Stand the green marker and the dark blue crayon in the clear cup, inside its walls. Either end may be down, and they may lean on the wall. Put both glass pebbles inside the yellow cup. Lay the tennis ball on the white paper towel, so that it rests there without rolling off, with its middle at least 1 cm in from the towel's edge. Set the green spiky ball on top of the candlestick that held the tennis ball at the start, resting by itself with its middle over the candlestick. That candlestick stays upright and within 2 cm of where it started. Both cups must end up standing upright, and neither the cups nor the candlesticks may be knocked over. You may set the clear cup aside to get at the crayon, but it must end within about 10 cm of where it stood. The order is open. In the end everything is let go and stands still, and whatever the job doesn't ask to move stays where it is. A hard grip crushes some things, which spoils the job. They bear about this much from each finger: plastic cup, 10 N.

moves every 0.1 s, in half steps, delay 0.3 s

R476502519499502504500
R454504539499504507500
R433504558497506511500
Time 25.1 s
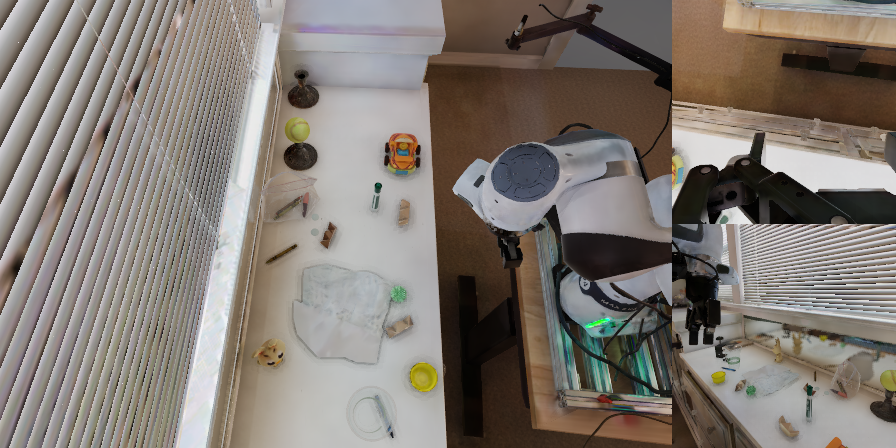C563 R584683338528593523507522403087e680592323

R420504573497508511500
R414502578499508510500
R411500578499506510500
R410502577499504510500
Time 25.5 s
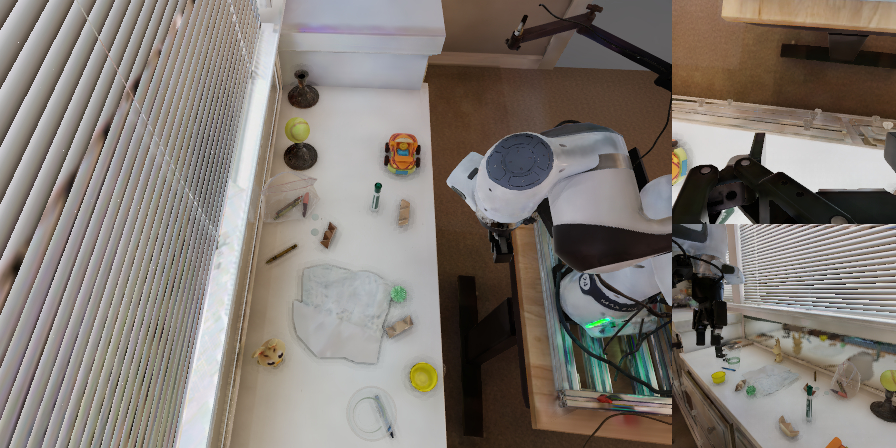C563 R578685343524595521503521402087e677591324

R410502577499504510500
R410504577499504510500
R411504578499504510500
R411506578499504510500
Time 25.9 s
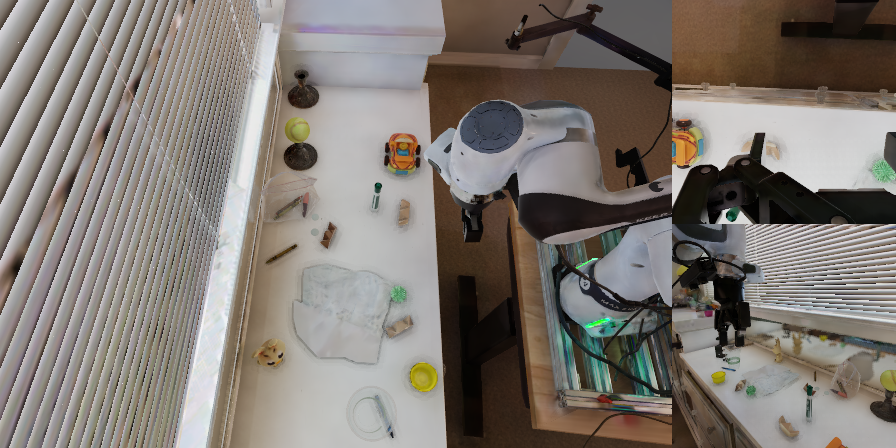C563 R566686353519597518497519402087e669589325

R411508578499504510500
R411510578499504510500
R411512578499504510500
R410512577499504510500
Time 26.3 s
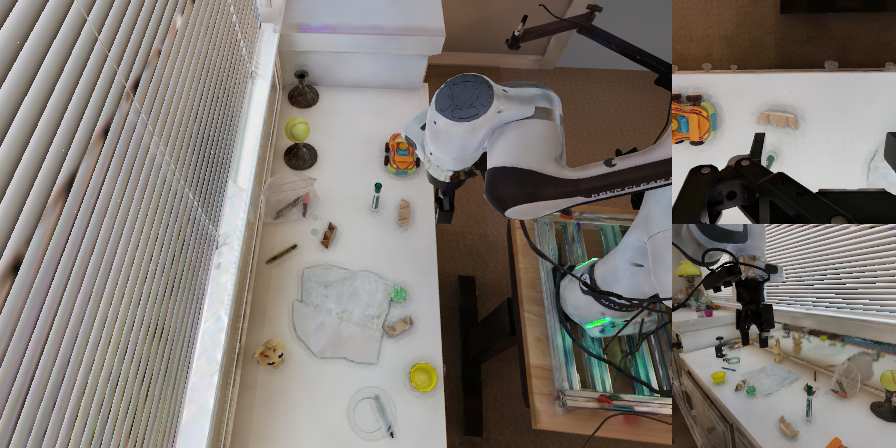C563 R555687362513598516492517402087e659588328

R410514577499506510500
R410516574497506511500
R410518574496506513500
R410518571495504511500
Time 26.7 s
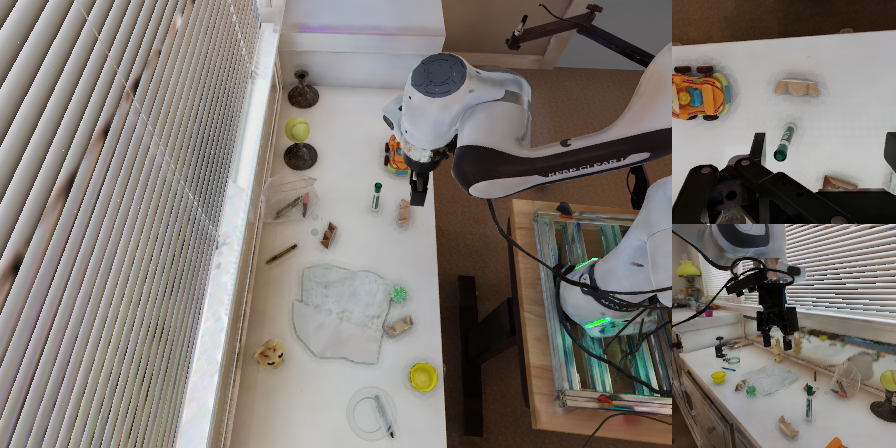C563 R544689372508598516487517402087e649589331

R408518570495504511500
R408518570495506511500
R407520569493506513500
R408520570493506513500
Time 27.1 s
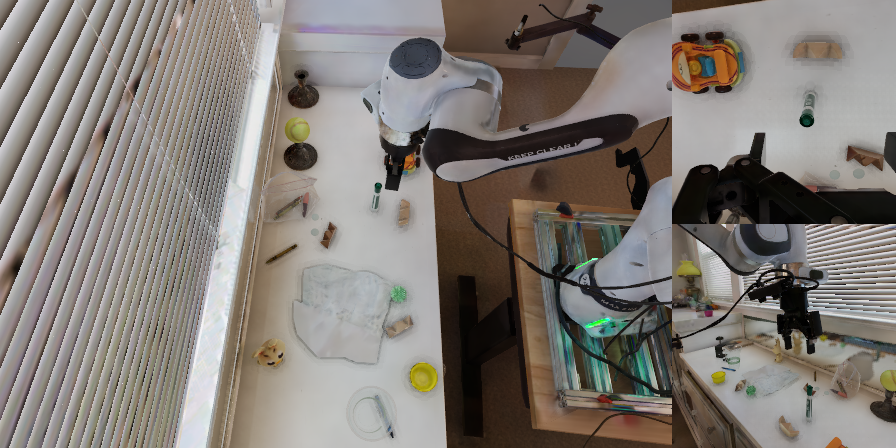C563 R533692382503599515483515403087e639591335

R407520571495506514500
R408518573495504514500
R407518571496504513500
R407518571496504513500
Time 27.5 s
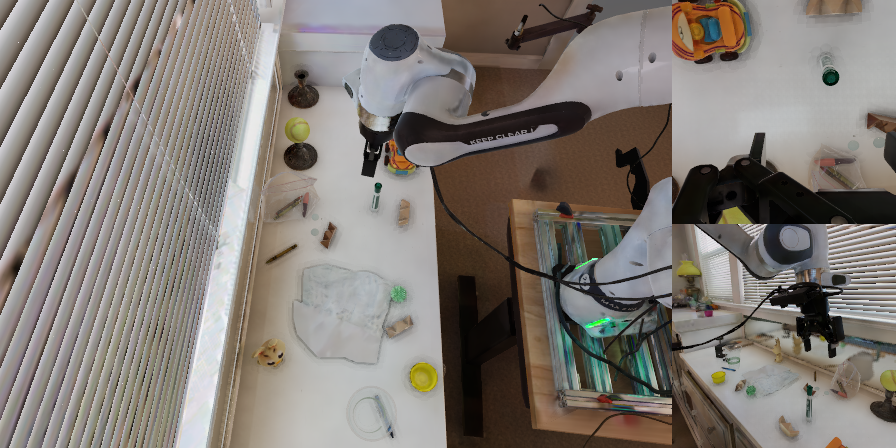C563 R520696393496599513477512403087e628595339

R405518573496506513500
R404518574495506514500
R404518574495504514500
R404518577495504514500
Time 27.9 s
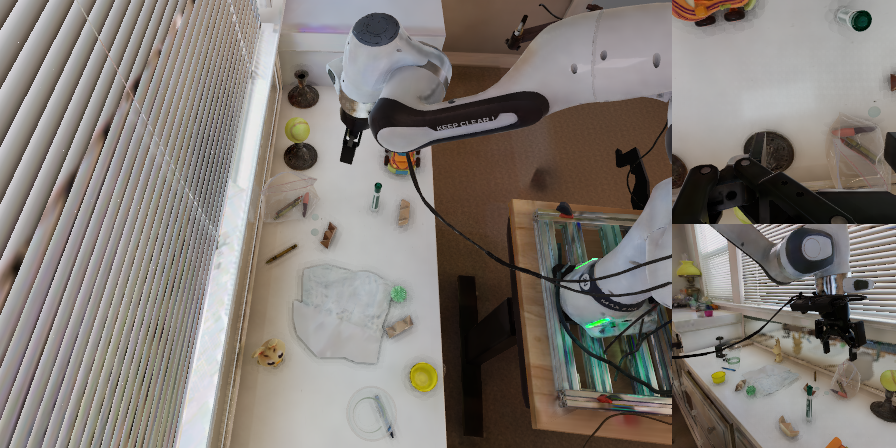C563 R511698401491599512473509404087e620599343

R403516576495504514500
R405516573496504513500
R423512554497502511500
R430510547496502510500
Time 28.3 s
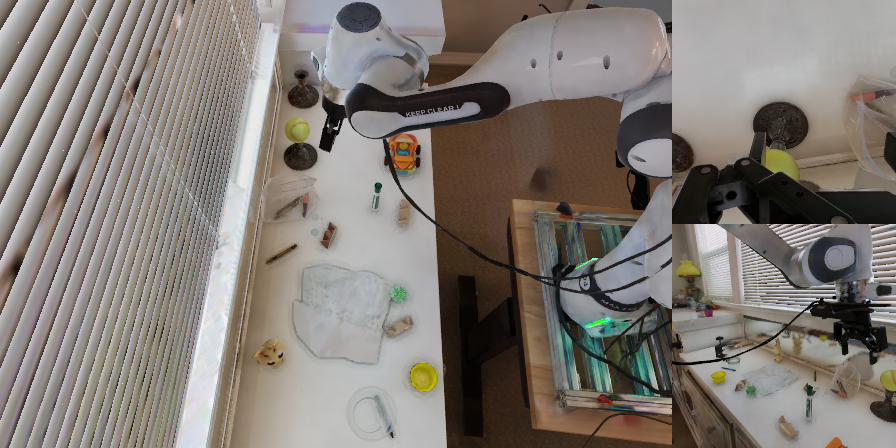C563 R500701411485598511469506405087e612606348

R437508540496500510500
R441504538496500510500
R450504535497500509500
R461502526497500506500
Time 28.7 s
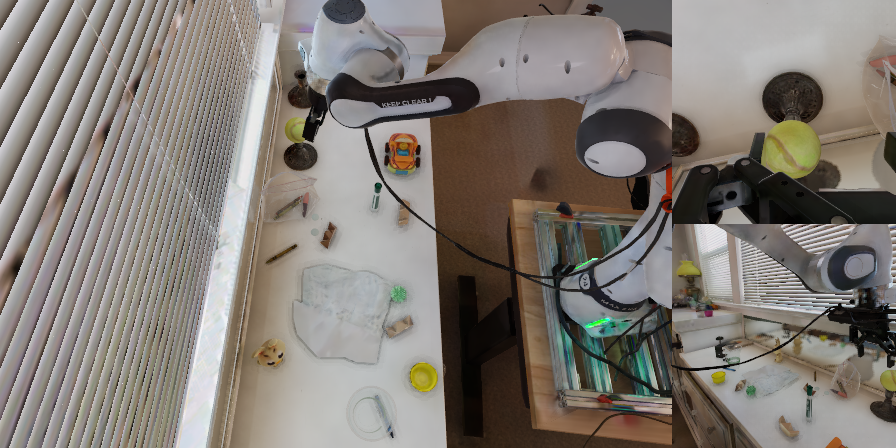C563 R491703418481598511466504406087e605612353

R467502521496498504500
R468502516496498504500
R472502515496498504500
R475502515494498503500
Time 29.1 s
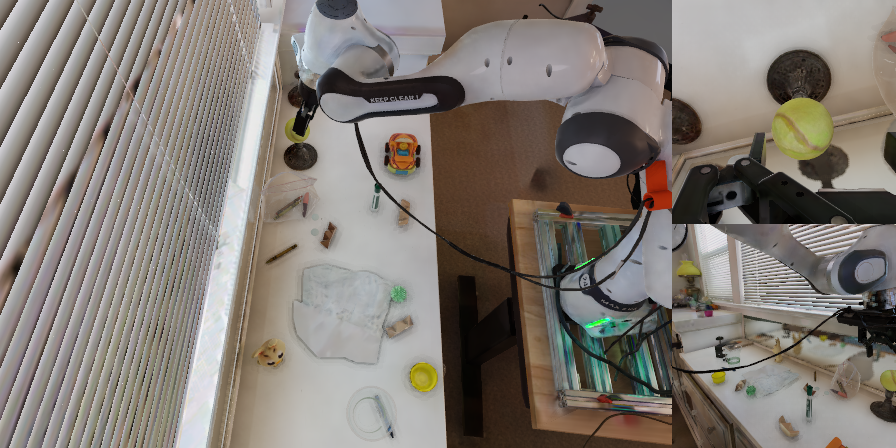C563 R486703422478597511464503407087e602617355

R475502515494498503500
R475500515494498503500
R479500513
R485500507
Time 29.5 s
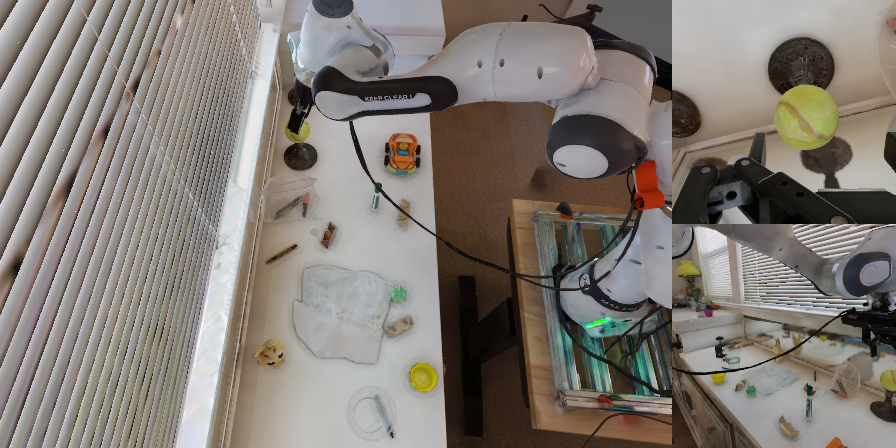C563 R483704424477597511464502407087e600619357

R489500503
R492498500
R493498499
R494498500
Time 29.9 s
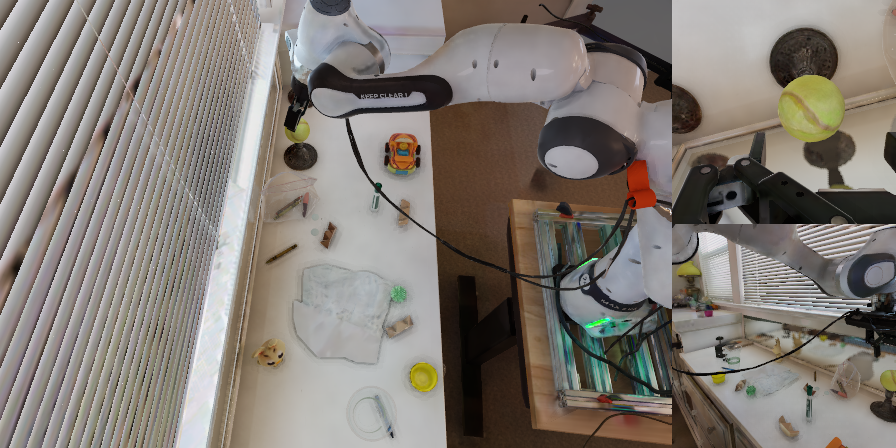C563 R482704426476597511463502407087e599621358

R496498502
R496500502
hold
hold
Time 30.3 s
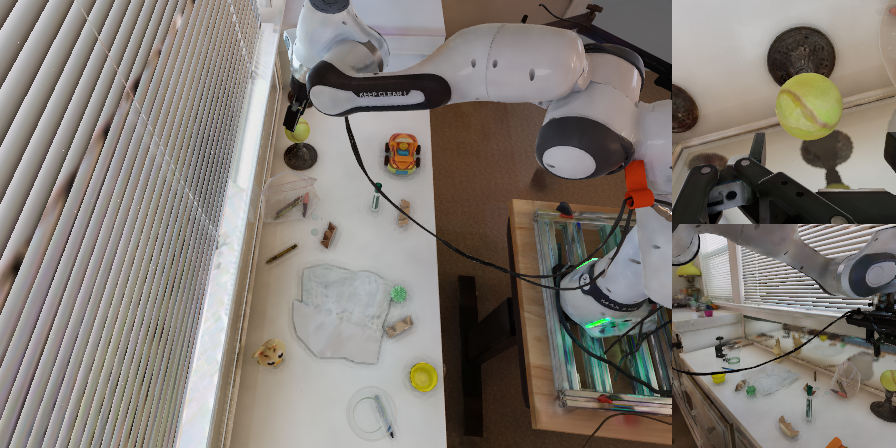C563 R481704425476597509464500407087e599622358

hold
hold
hold
hold
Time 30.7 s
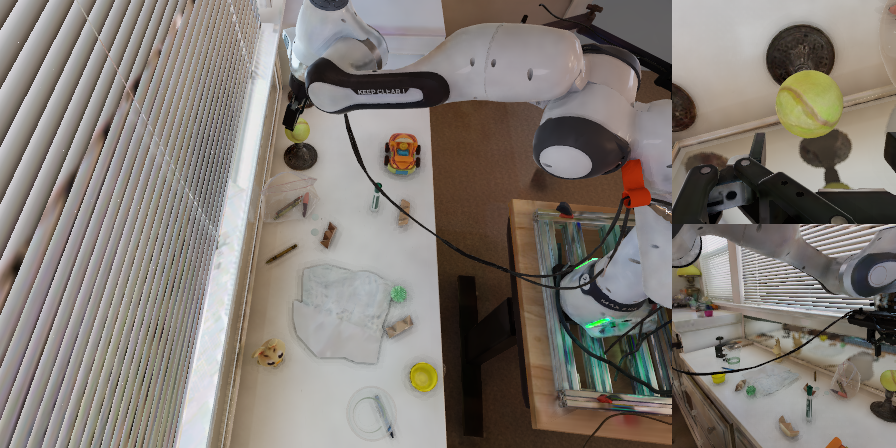C563 R481704425476597509465500406087e598623359

R500528506
R499558513
R497578514
R495588514
R493574510
R493554504
R493530502
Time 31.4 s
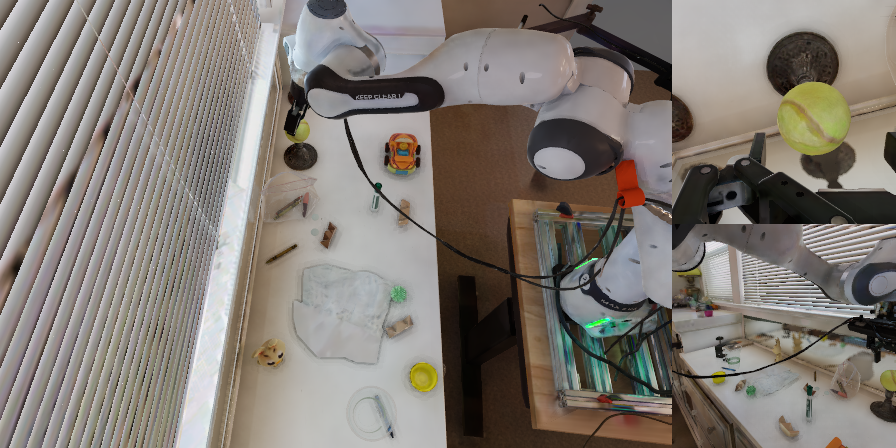C563 R481713426478597508465500406087e597626360

R496514502
R496504502
hold
R499500501502500504460
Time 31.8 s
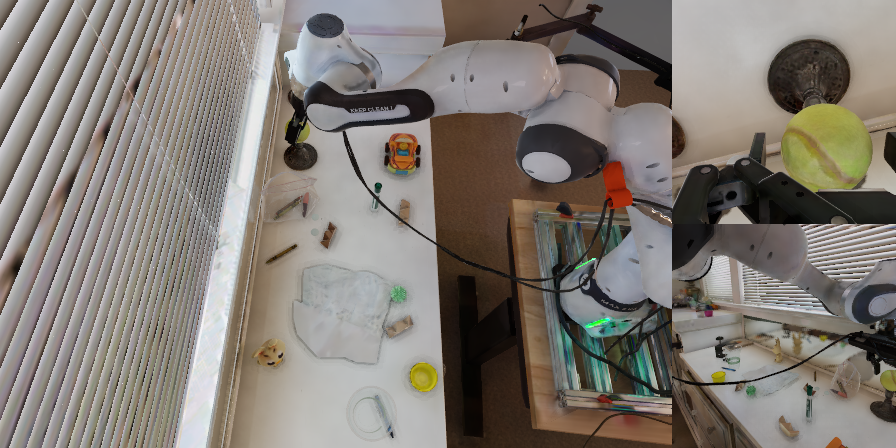C563 R481720427478597508465500406087e595629361

R499500501502500504460
R499500501502500504460
R500502500503500503460
R504504498501500501460
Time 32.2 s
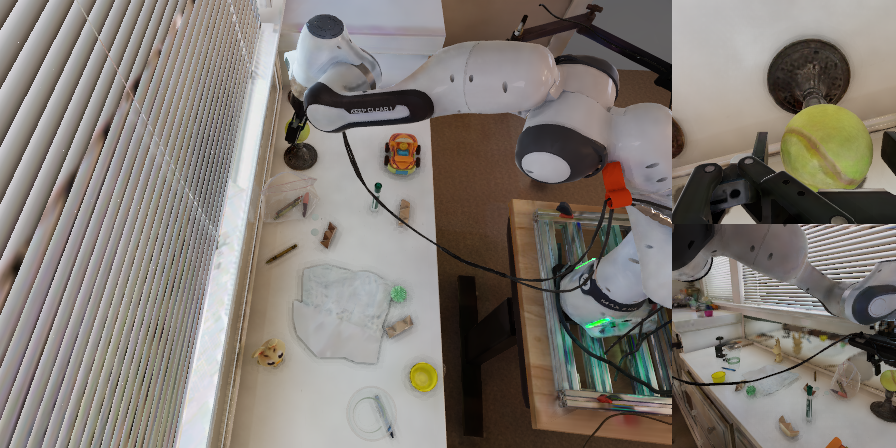C563 R480720427477597508465500406074e595630361

R506504497501500501460
R507504496500500500460
R508504494
R508504494
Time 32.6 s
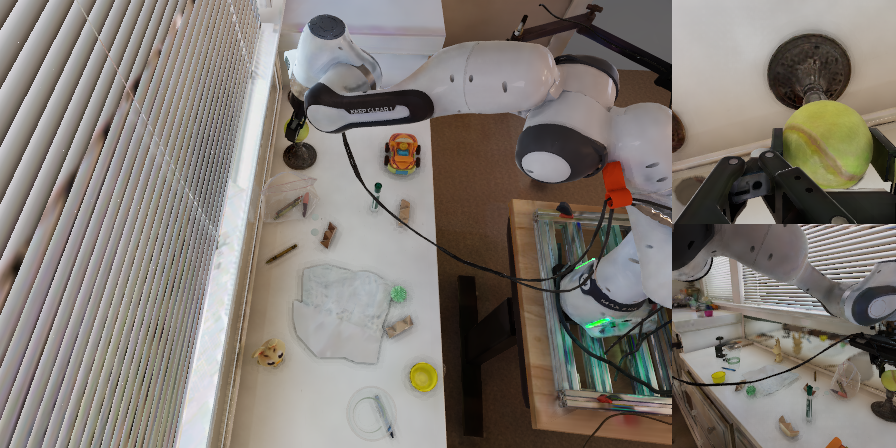C563 R479720428475596509465500406064e595629361

R508504494
R507504496
R507458496
R506414497
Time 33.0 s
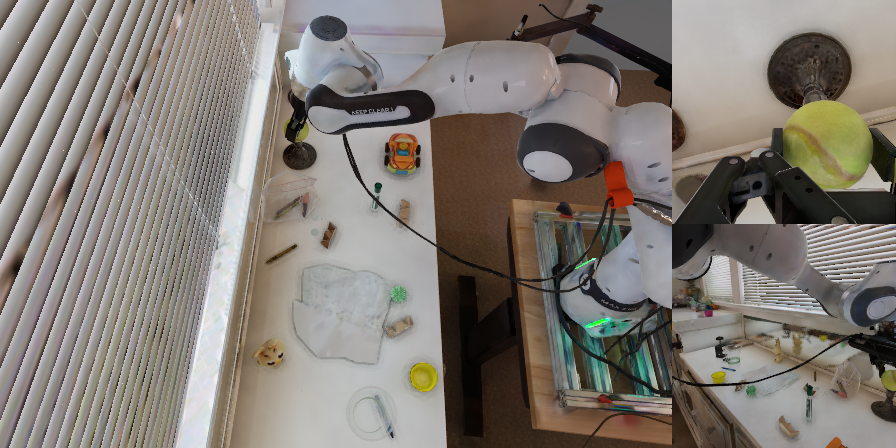C563 R479720428475596510465500406064e595629361

R503414497
R499424501
R496448504
R494470506
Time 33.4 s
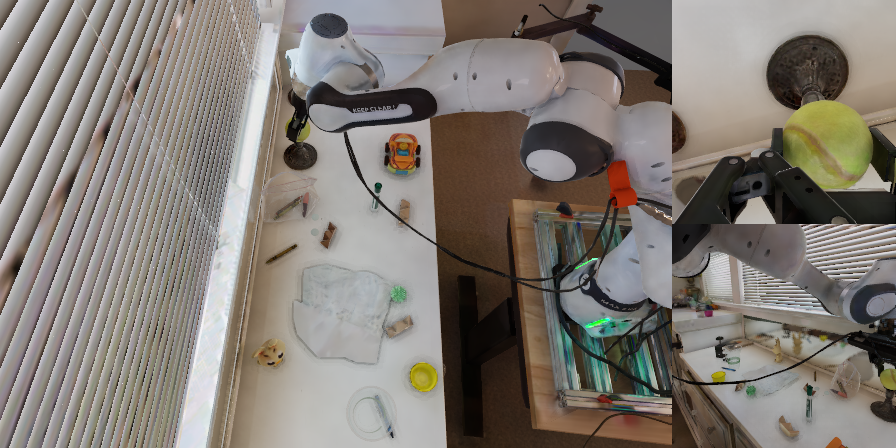C563 R481714426476597508465499406064e596627360

R493482507
R493484507
R492484509
R493484507
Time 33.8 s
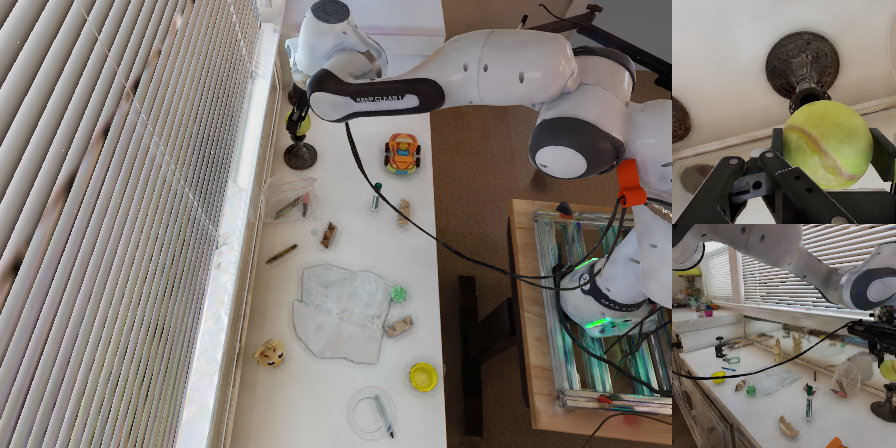C563 R481711426476597508465499406064e598624360

R495488509
R496494507
R499500507
R500504506
R500506506
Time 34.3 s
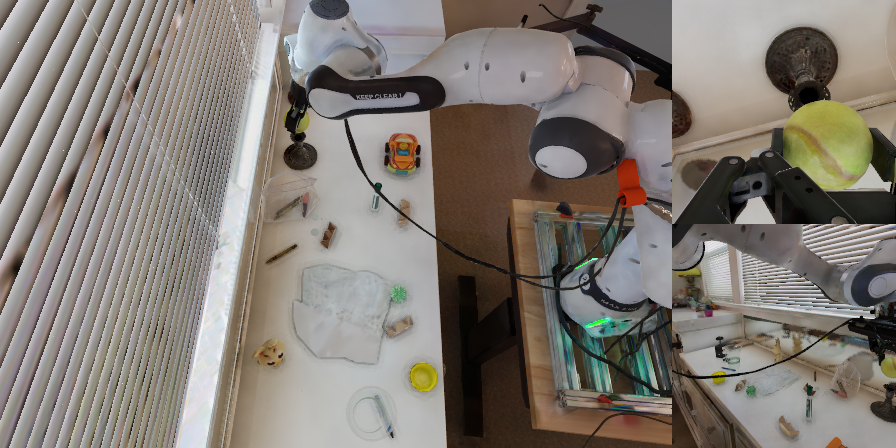C563 R480708426475597508465499406064e598625360

R499506504
R497506503
R497504503
hold
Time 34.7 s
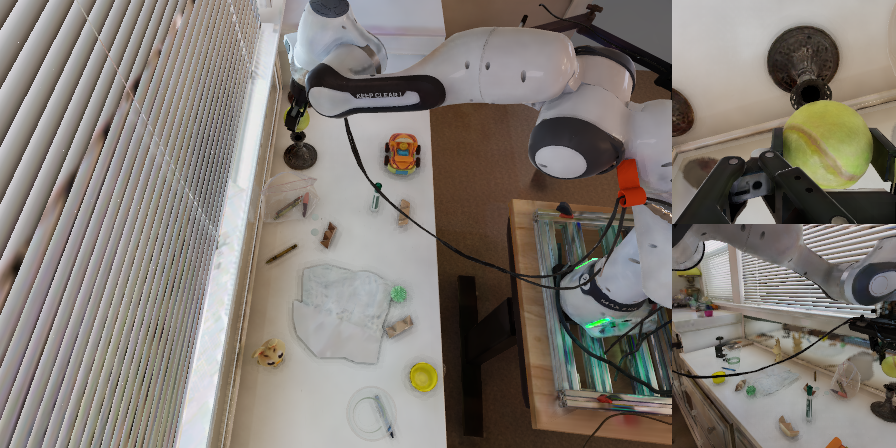C563 R481708427476597509465499406064e597625360

hold
hold
hold
hold
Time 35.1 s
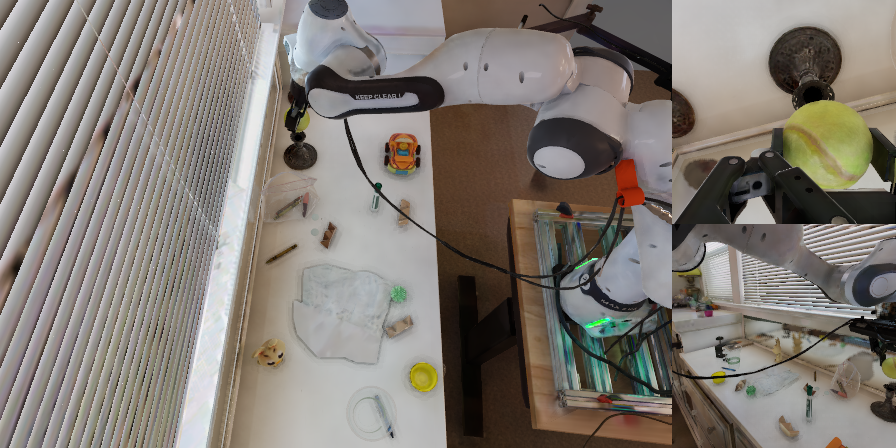C563 R480709427476597509465500406064e597625360

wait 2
R509494470500500497490
R517490442
R526484415498498493490
R539480396498498493490
R550476390497498492490
R558476390497498492490
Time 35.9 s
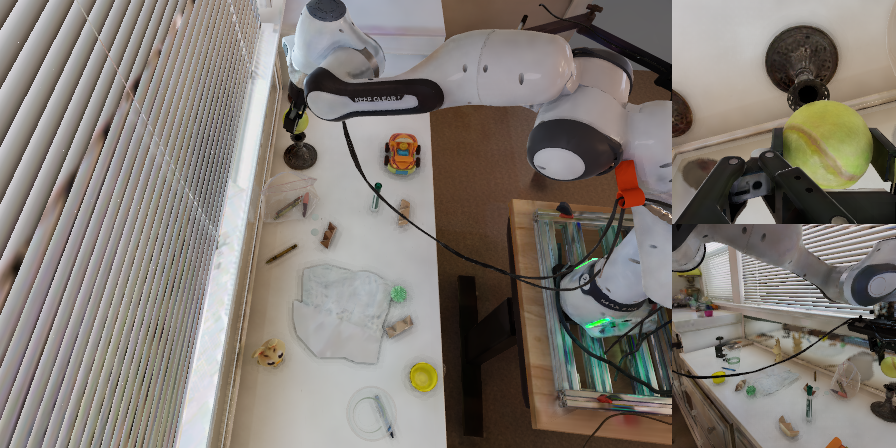C563 R480709423477597509465500406064e597624358

R565480391496498493490
R568486391496498493490
R568490391497498494490
R565496391498498493490
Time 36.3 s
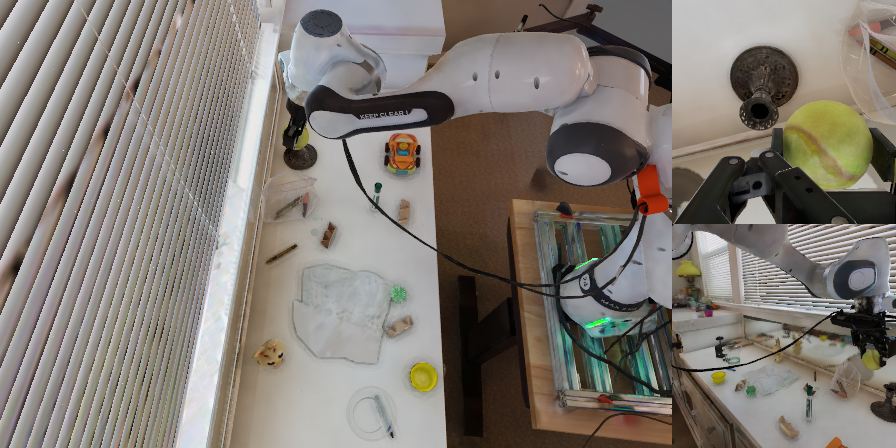C563 R482706407480598507466500406064e601616351

R563502391498496496490
R560504391498496496490
R560510391498498496490
R558512393498498496490
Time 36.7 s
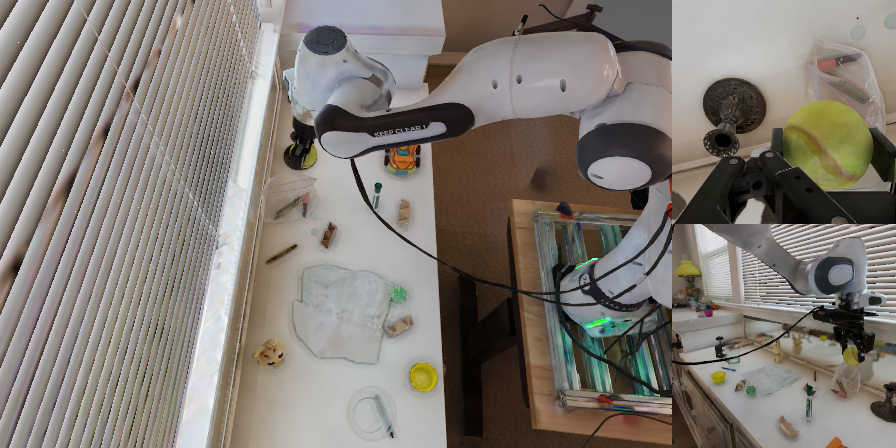C563 R487706395484599506467501406064e605611346

R558514393498498496490
R557516394497496497490
R557518397497496497490
R556520398497498497490
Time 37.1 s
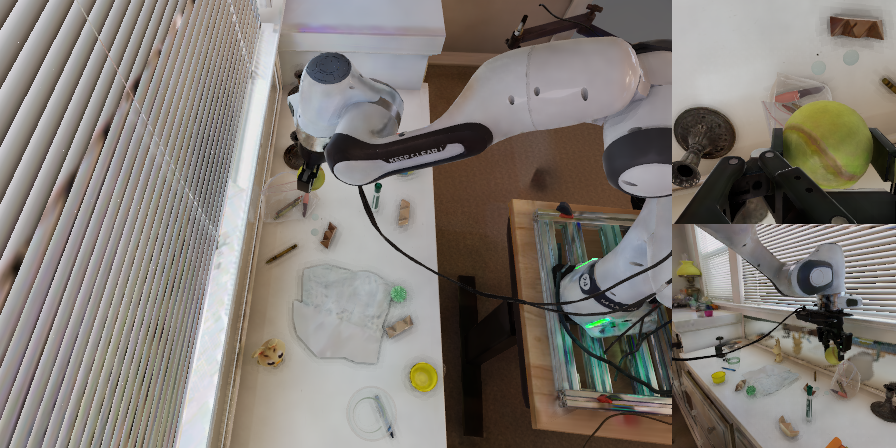C563 R492709378488599505468501405064e608606341

R556522401498498496490
R556526401
R553526401497496497490
R554530403
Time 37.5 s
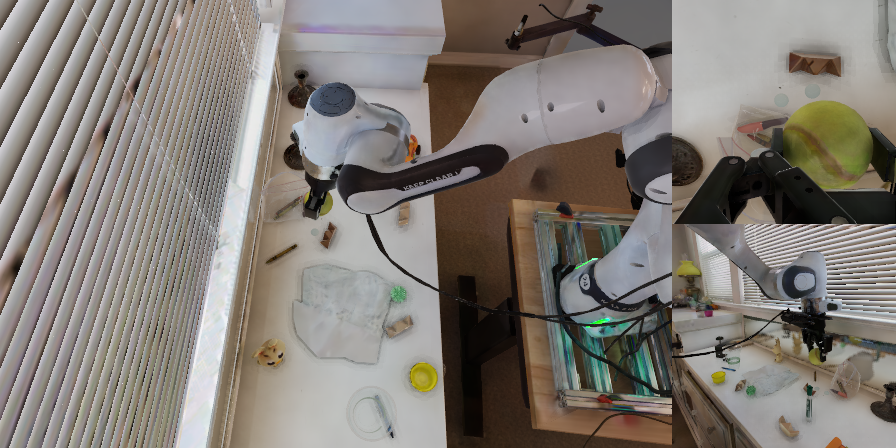C563 R496712366491600504469501405064e611604338

R553532407497496497490
R553532407498498496490
R552534408
R550536410500498497490
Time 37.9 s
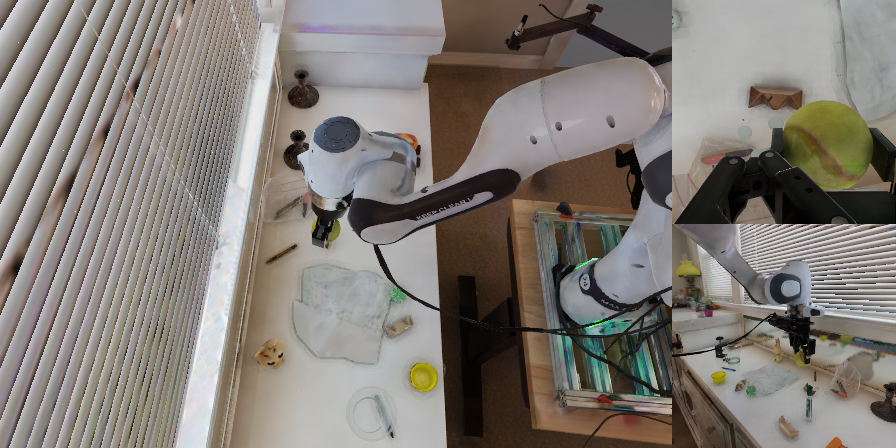C563 R501718352494600502470500405064e612602335

R549538411499496499490
R550540413497496497490
R548540418
R544538425497498497490
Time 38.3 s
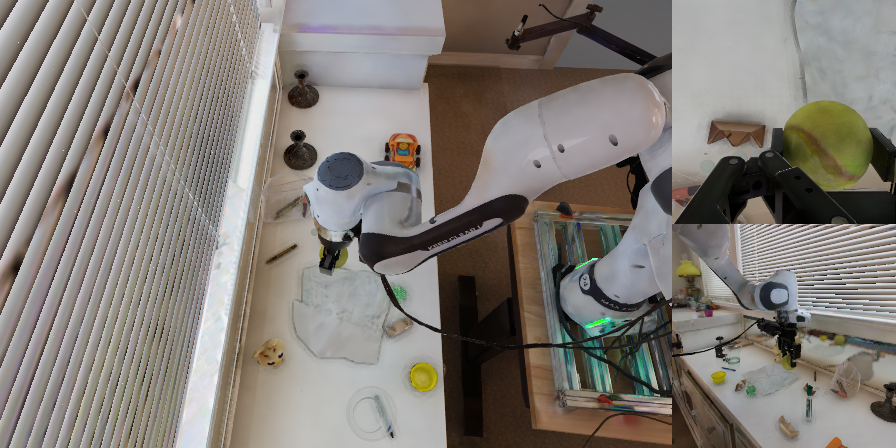C563 R505724339497600502471501404064e612602332

R538532440
R530534454
R525534465
R522534471500500500490
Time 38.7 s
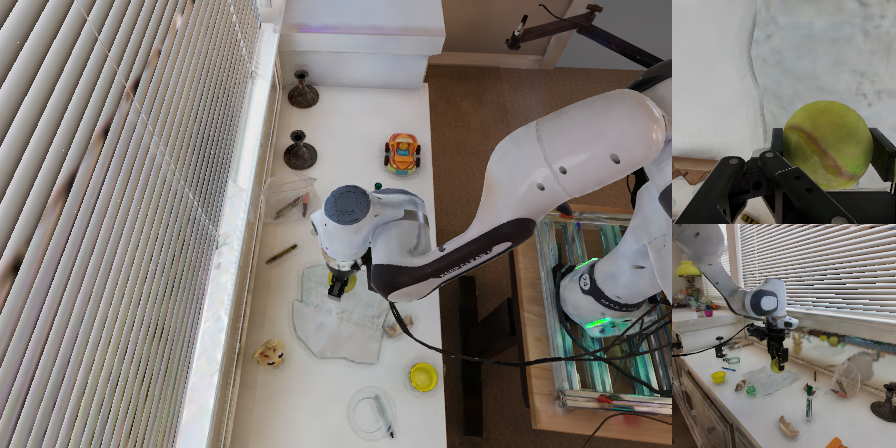C563 R510730327500600500472500404064e611602329

R521532475
R518522481
R515518487
R514518491
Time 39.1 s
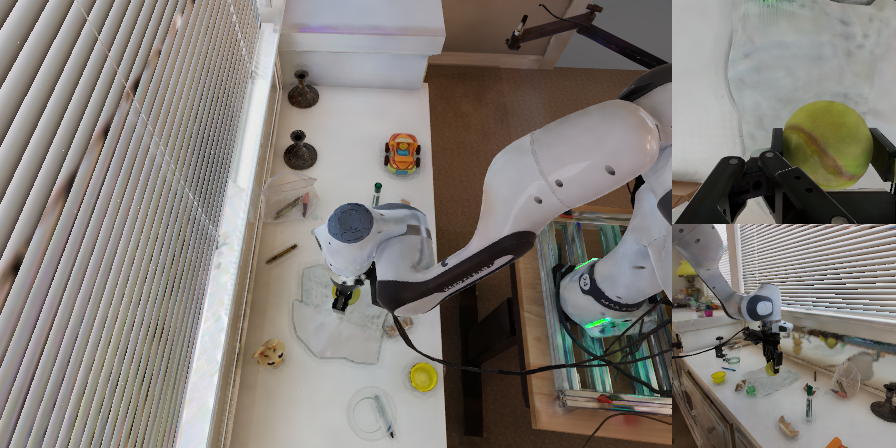C563 R511734323501600500472501404064e610603328

R514520494
R514522494
R514524494
R514518494
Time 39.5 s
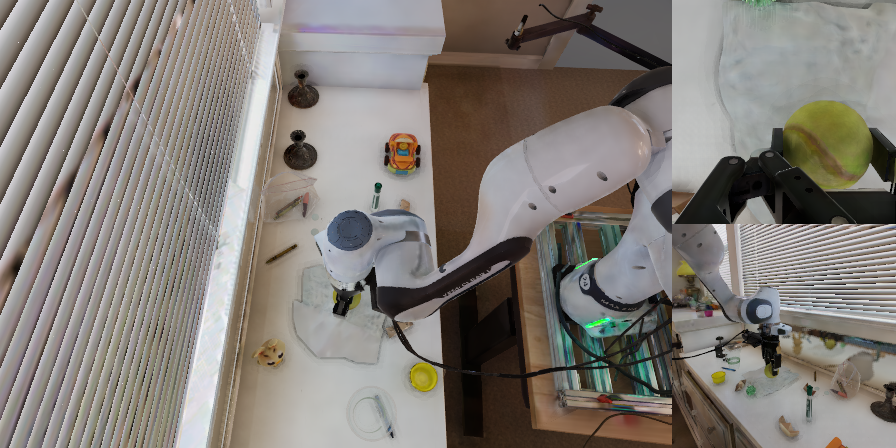C563 R511737323501600500472501404064e609604328

R514512494
R514506494
R513502495499498501524
R513500495499498501524
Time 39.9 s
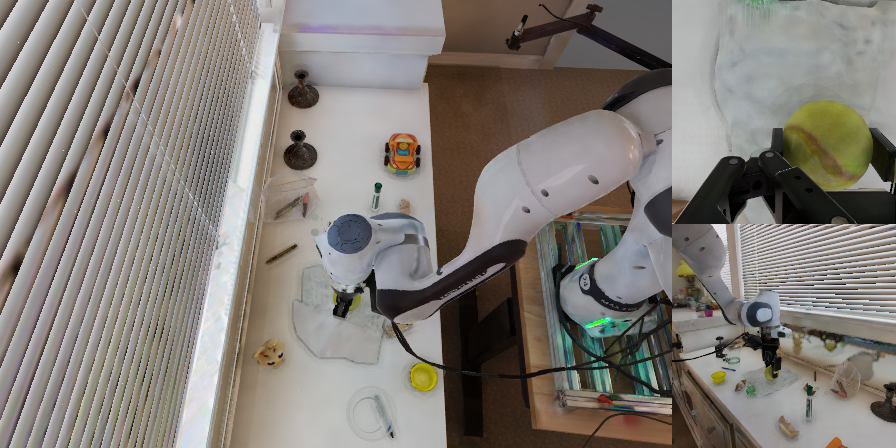C563 R511739322501600500472501404064e607605328

R513498495499498501524
R511496497500498500517
R508494500500500500507
R504492501
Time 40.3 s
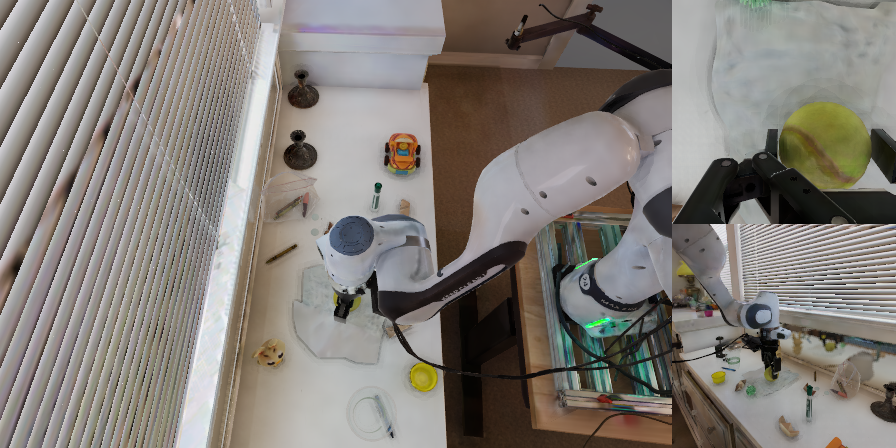C563 R512740322500600500473500404080e607605328

R503494503
R501496501
hold
hold
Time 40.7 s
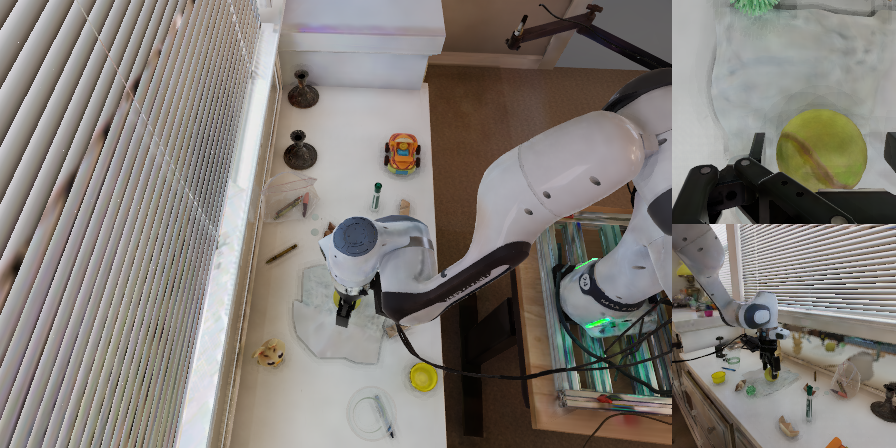C563 R513739322500600500473500404088e608604328

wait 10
R499472501
R499442501
R490404516501502501500
R484372531502506504500
R474394556500510506500
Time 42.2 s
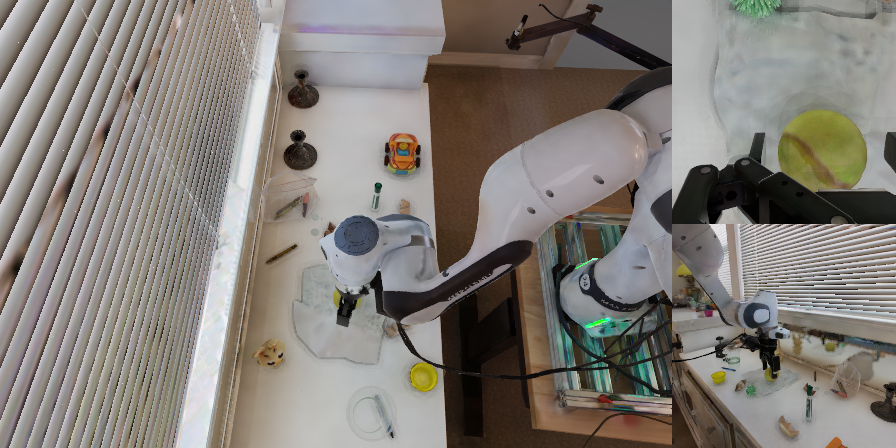C563 R513737322500600500473500404088e611603328

R468426574502514507500
R465464580502514507500
R461498582502514504460
R457516577502512504460
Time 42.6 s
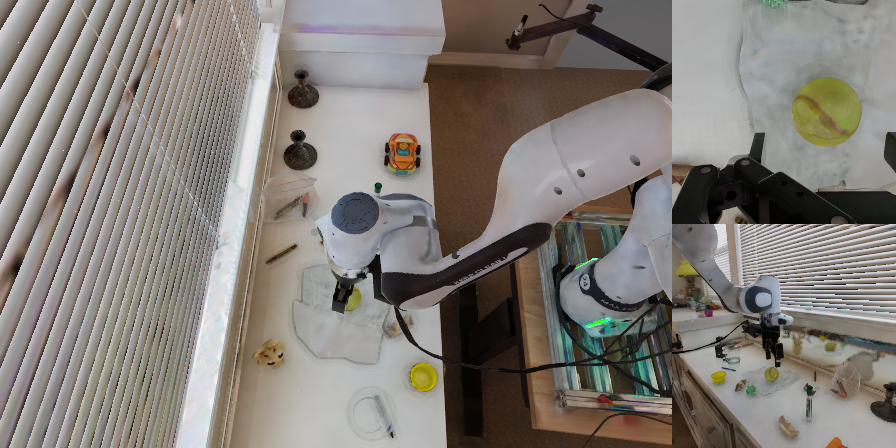C563 R510722331497600502467501405088e615600329

R448528578502512507460
R441534579502512507466
R438536582503512508476
R434536584503512508487
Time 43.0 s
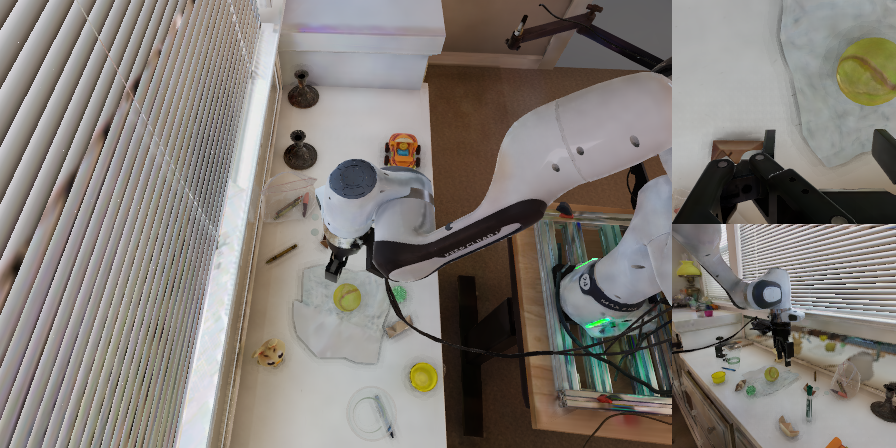C563 R507722342496600503461501408063e614601332

R435538579502512510500
R439538569502510510500
R445536558500508508500
R452532545502506507500
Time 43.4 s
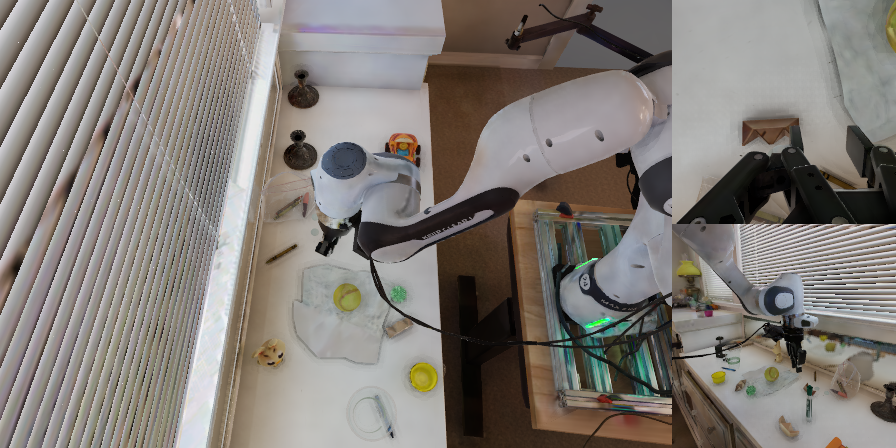C563 R502726355493600505454502411040e609604335

R456526535502506507500
R461518521500504506500
R465516516500504506500
R468516513499504507500
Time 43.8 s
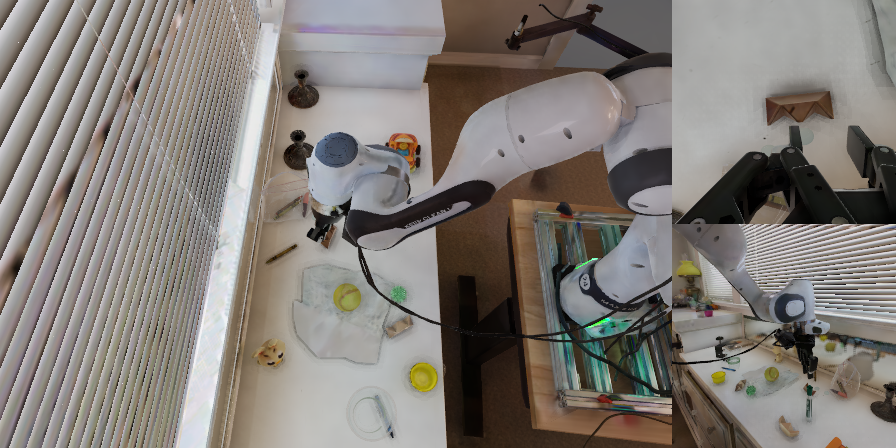C563 R497731364492599507450502413040e604608337

R469516515499504507500
R471518513499502507500
R471518513500502506500
R471518513499502504500
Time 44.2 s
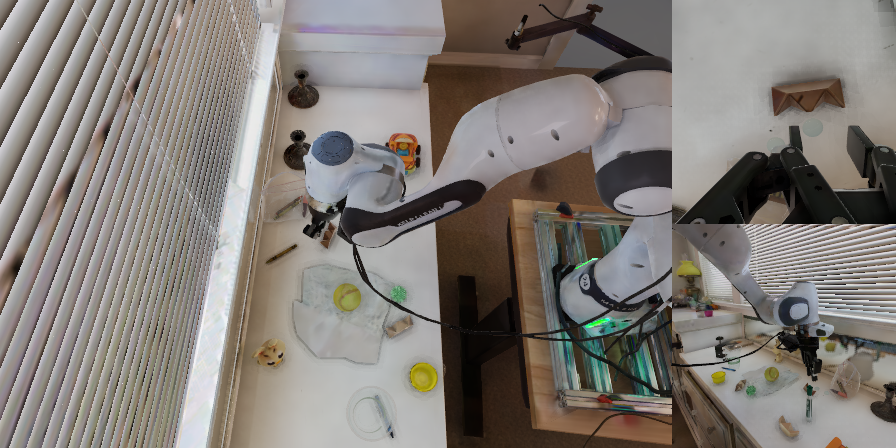C563 R496733366491599508449502414040e603610338

R471516511
R473512508
R476510502
R479506499
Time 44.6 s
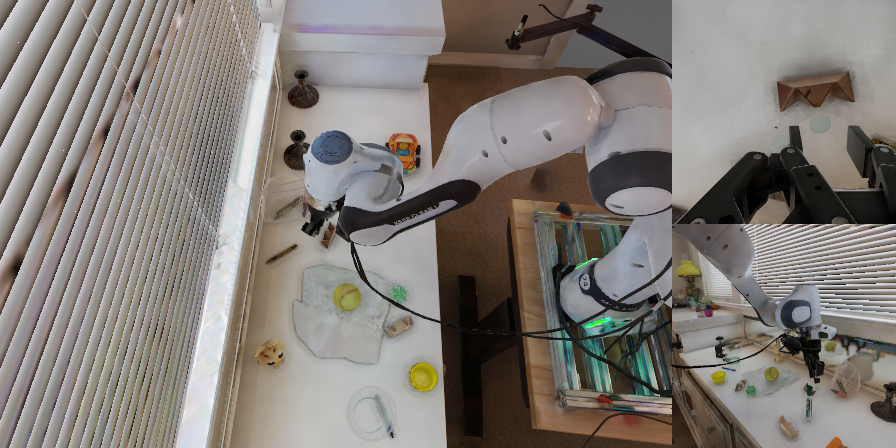C563 R495734368491599508448502415040e601611339

R480504498
R480504498
R483504498
R486506497
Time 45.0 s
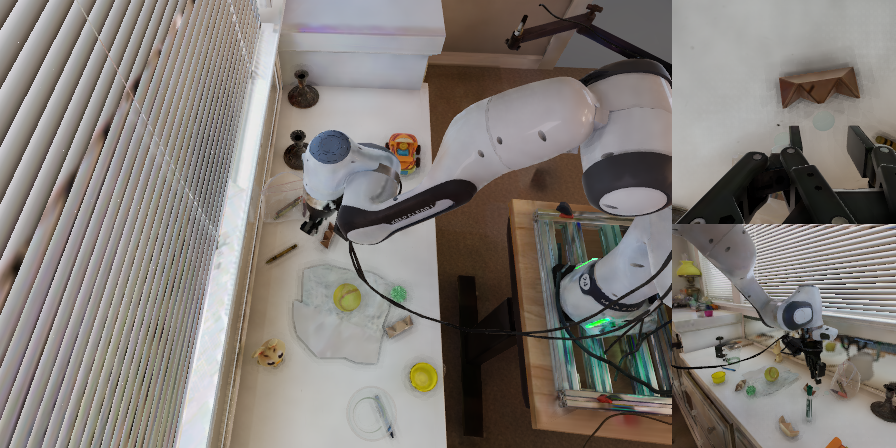C563 R494735369490599508448502415040e601612339

R491504497
R497502497
hold
hold
